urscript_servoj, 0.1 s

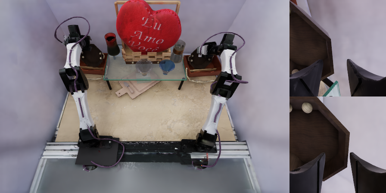R joints -15 148 145 -44 -40 -109, 654 -396 159, 67 48 -56, 59 10 80, 46. L joints 15 144 143 -37 -1 -78, 655 442 173, 75 21 -63, 65 -6 75, 46. Camera -144 12 857, 48 1 -88, 4 -100 1
servoj([-0.2699, 2.5796, 2.5324, -0.7648, -0.7019, -1.9043]) # right
rq_move(126) # right
servoj([0.2532, 2.5211, 2.4992, -0.6491, -0.0205, -1.3557]) # left
rq_move(126) # left

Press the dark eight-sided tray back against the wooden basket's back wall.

servoj([-0.2866, 2.5264, 2.4866, -0.8041, -0.7012, -1.9168]) # right
rq_move(124) # right
servoj([0.2573, 2.4747, 2.4203, -0.6732, -0.0207, -1.3591]) # left
rq_move(125) # left
